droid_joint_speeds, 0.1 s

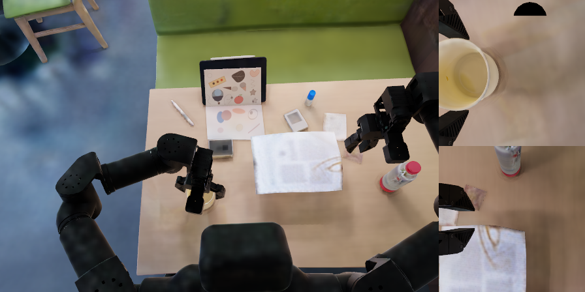R joints -98 -66 99 -68 -1 -85 89, 415 -406 202, -1 0 -100, 1 100 0, 29. L joints -73 37 -90 -103 -23 -36 -84, 334 91 46, -1 0 -100, 26 97 0, 107. Camera 23 31 1175, 40 -1 -92, -5 -100 -1

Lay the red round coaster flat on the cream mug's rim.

[0.00, 0.00, 0.00, 0.00, 0.00, 0.00, 0.00, 0.73, -0.27, 0.11, 0.14, -0.30, 0.54, 0.12, -0.40, 0.00]
